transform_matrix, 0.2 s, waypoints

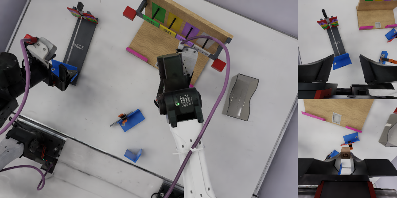R 362 -87 171, 34 3 -94, 15 -99 2, 30. L 307 268 164, 77 -24 -59, -24 -97 8, 91. Camera 288 -41 865, 3 1 -100, 39 -92 0
right matrix: 0.930 0.151 0.335 0.362 0.150 -0.988 0.028 -0.087 0.336 0.024 -0.942 0.171; gripper: 0.030
left matrix: 0.593 -0.239 0.769 0.307 -0.081 -0.968 -0.238 0.268 0.801 0.079 -0.593 0.164; gripper: 0.091

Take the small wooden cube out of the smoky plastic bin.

right matrix: 0.790 0.535 0.298 0.353 0.500 -0.845 0.191 -0.012 0.354 -0.002 -0.935 0.136; gripper: 0.000
left matrix: 0.592 -0.239 0.769 0.307 -0.081 -0.968 -0.238 0.268 0.802 0.079 -0.593 0.164
